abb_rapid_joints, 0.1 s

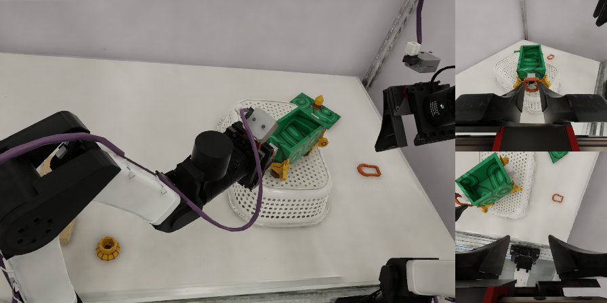R joints -5 61 80 -74 -9 -12, 219 -300 267, 56 11 -82, 18 -98 0, 90. L joints -57 89 36 52 -6 1, 260 -66 182, 62 -78 -1, -78 -62 -2, 34. Camera -249 190 731, 66 -24 -71, -15 -97 19
T_ROB_R: MoveAbsJ [-4.9,61.3,79.8,-73.8,-9.0,-12.0], vmax, fine, tool0;
T_ROB_R: g_MoveTo 90.4;
T_ROB_L: MoveAbsJ [-57.5,89.0,36.0,52.0,-5.8,1.4], vmax, fine, tool0;
T_ROB_L: g_MoveTo 33.7;

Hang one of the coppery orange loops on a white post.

T_ROB_R: g_MoveTo 90.6;
T_ROB_L: MoveAbsJ [-57.4,89.6,36.5,52.1,-5.7,1.5], vmax, fine, tool0;
T_ROB_L: g_MoveTo 0.0;
